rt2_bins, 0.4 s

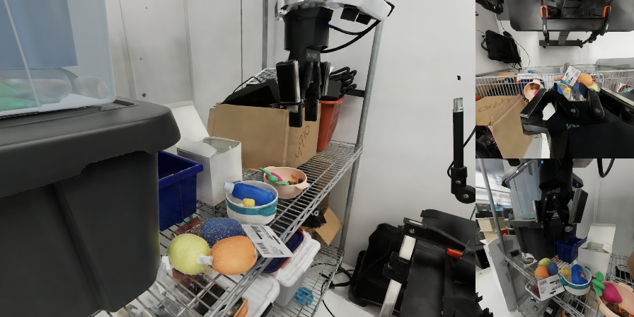R 541 -34 254, -7 1 -100, -5 100 1, 58. Camera 341 352 348, 64 -68 -37, -73 -68 -2

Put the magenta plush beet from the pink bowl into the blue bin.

0 163 103 106 141 121 132 107
